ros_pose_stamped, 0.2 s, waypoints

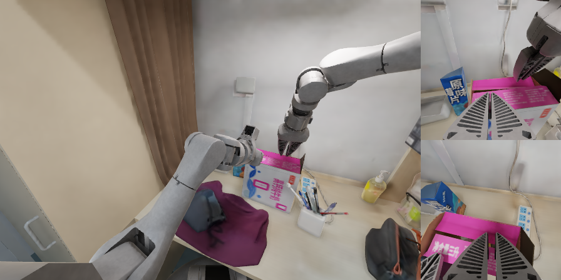R 383 -293 261, 39 -11 -92, -27 -96 0, 14. L 373 -180 260, 71 -52 -48, -59 -81 0, 2. Base. Camera -241 24 647, 89 0 -46, 0 -100 0
right_pose: {position: {x: 0.3835, y: -0.2935, z: 0.2608}, orientation: {x: 0.970, y: -0.133, z: 0.202, w: 0.027}}
right_gripper: {position: 0.0144}
left_pose: {position: {x: 0.3727, y: -0.1799, z: 0.2601}, orientation: {x: 0.817, y: -0.266, z: 0.487, w: 0.157}}
left_gripper: {position: 0.0021}
base: {forward: 0.0000, left: 0.0000, turn_left: 0.000}

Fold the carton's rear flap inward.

right_pose: {position: {x: 0.3802, y: -0.2918, z: 0.2960}, orientation: {x: 0.970, y: -0.132, z: 0.205, w: 0.025}}
right_gripper: {position: 0.0400}
left_pose: {position: {x: 0.3537, y: -0.1666, z: 0.2843}, orientation: {x: 0.816, y: -0.267, z: 0.489, w: 0.156}}
left_gripper: {position: 0.0239}
